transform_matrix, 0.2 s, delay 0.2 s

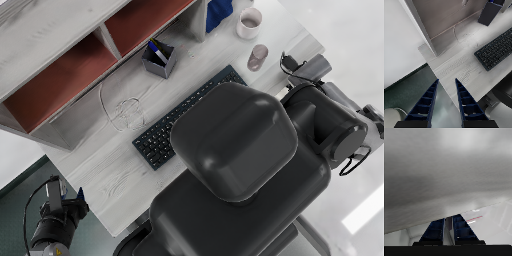R 77 -527 -54, -1 -31 -95, -1 -95 31, 15. L 284 320 199, 51 -36 -79, -57 -82 0, 38. Camera 48 69 1246, 14 -12 -98, -66 -75 0
right matrix: 1.000 -0.007 -0.010 0.077 -0.010 -0.951 -0.309 -0.527 -0.008 0.309 -0.951 -0.054; gripper: 0.015
left matrix: 0.644 -0.574 0.505 0.284 -0.450 -0.819 -0.357 0.320 0.618 0.003 -0.786 0.199; gripper: 0.038

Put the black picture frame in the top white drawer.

right matrix: 1.000 -0.005 -0.009 0.077 -0.008 -0.952 -0.307 -0.527 -0.007 0.308 -0.952 -0.054; gripper: 0.030
